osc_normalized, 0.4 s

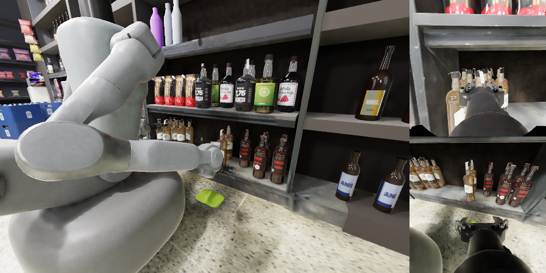R 300 -342 127, 78 20 -59, 27 -96 3, 97. L 585 359 230, 100 -1 -1, -1 -100 0, 29. Camera -320 -655 517, 79 54 -29, 56 -83 0

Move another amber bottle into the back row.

[0.000, 0.000, 0.000, 0.000, 0.000, 0.000, -1.00, -0.001, -0.002, 0.002, 0.000, 0.000, 0.000, 1.00]
